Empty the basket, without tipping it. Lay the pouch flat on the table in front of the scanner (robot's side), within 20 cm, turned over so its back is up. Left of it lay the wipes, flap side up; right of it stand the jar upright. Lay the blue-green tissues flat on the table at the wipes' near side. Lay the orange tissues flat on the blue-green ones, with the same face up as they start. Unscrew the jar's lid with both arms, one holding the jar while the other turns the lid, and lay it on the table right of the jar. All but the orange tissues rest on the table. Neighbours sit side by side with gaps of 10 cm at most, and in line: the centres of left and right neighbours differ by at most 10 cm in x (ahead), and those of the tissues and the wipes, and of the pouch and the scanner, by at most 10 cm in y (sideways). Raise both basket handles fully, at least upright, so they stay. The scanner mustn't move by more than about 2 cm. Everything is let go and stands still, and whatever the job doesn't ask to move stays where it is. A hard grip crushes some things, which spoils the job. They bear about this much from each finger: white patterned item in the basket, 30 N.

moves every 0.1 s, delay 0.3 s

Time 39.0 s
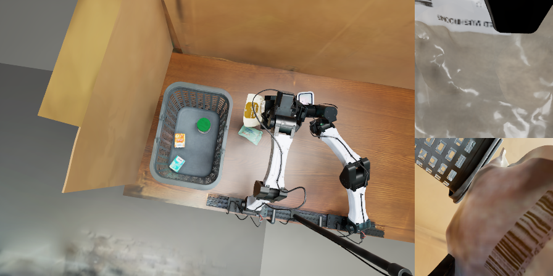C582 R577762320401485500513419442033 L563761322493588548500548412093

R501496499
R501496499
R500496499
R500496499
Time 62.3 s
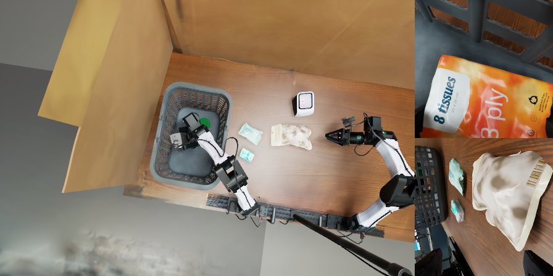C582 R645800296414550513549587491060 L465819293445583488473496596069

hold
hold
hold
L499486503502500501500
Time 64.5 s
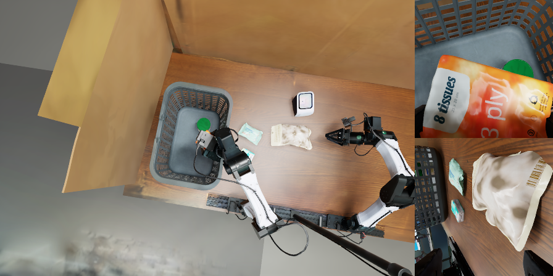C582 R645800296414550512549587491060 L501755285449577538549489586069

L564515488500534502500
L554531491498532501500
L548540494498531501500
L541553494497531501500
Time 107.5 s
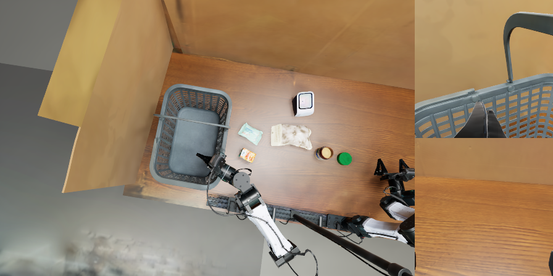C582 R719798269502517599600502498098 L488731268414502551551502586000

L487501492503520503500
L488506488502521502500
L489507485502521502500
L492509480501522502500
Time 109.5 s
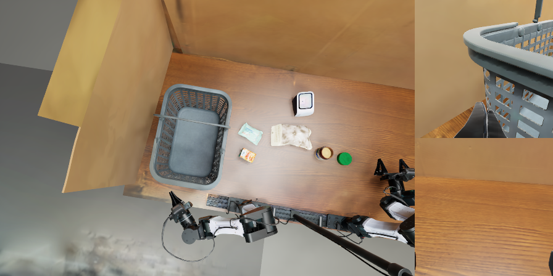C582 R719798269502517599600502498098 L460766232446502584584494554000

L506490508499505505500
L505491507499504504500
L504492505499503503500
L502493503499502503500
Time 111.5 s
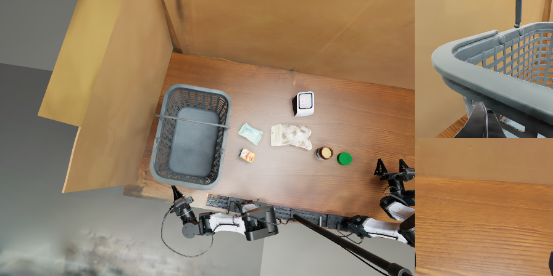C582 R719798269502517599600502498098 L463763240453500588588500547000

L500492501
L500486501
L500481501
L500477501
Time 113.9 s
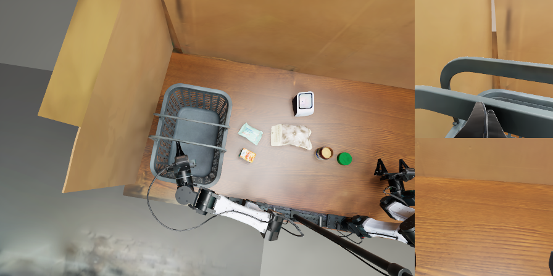C582 R719798269502517599600502498098 L473718281480499598598502520000

L489507510500496496500
L489507505500496497500
L490507504500498497500
L490507504499498497500
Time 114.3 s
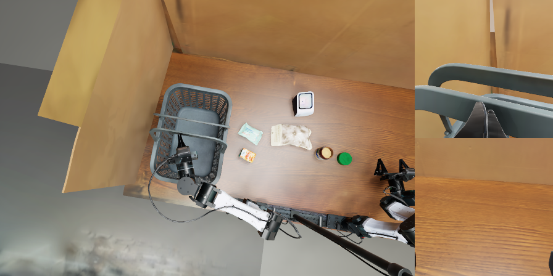C582 R719798269502517599600502498098 L474719286479500598598502521000

L491507504499499497500
L491507504500499497500
L493508503500499497500
L495507502500499497500
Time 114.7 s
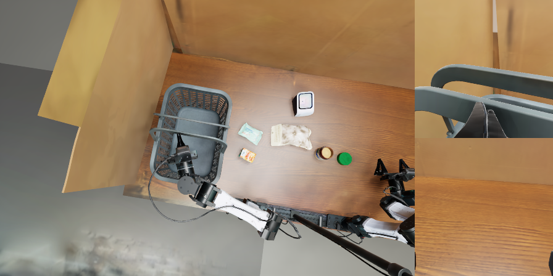C582 R719798269502517599600502498098 L473718287477500597597502523000

L498506502
L499505501
L499505501
L500505501
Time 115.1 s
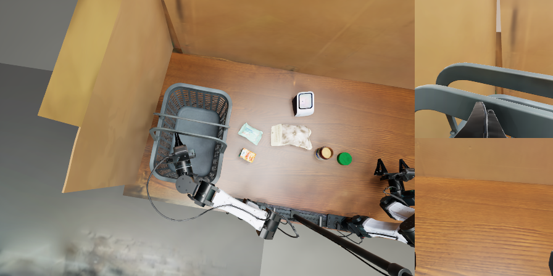C582 R719798269502517599600502498098 L471719287476500597597500524000

L500505501
L500505501
L500505500
L500504500
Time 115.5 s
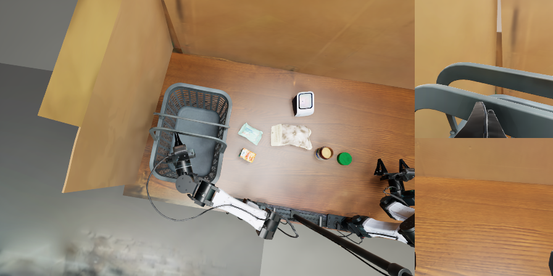C582 R719798269502517599600502498098 L471719287476500597597500524000

L501503500
hold
hold
hold
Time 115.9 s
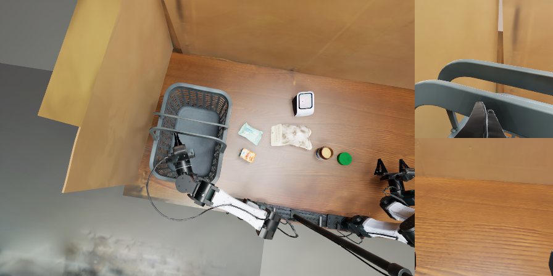C582 R719798269502517599600502498098 L471720287475500597597499525000

hold
L502499493
L503498486
L506496472
L510489460
L513481449501500504534
L518477447502501505534
L517480457501502505540
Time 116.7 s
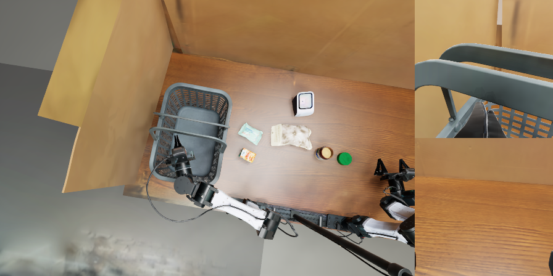C582 R719798269502517599600502498098 L470724284476503597597496525000

L516485468501503504540
L512489482501503503540
L510490489501502503534
L508489493501501504520
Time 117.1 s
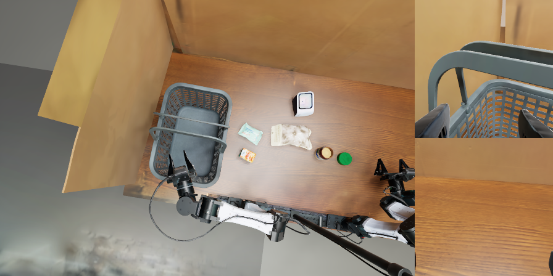C582 R719798269502517599600502498098 L472720270474502596596496526045

L506489493501500504507
L505489493500499504500
L504489493500498504500
L504489494501498504500
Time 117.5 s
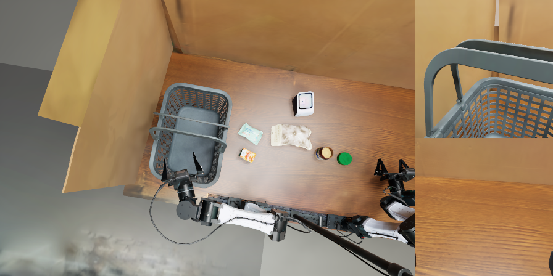C582 R719798269502517599600502498098 L474720268477502597597495523098

L503491496501499504500
L501494498
hold
hold
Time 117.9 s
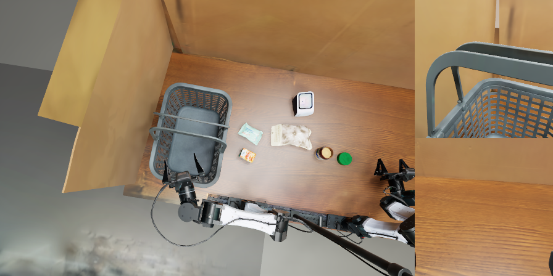C582 R719798269502517599600502498098 L475718266476501597597498524098

hold
hold
hold
hold
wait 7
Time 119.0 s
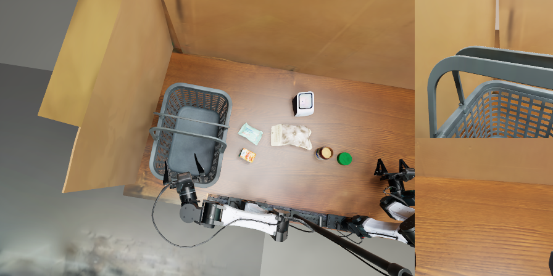C582 R719798269502517599600502498098 L475717266476500597597499524098

done
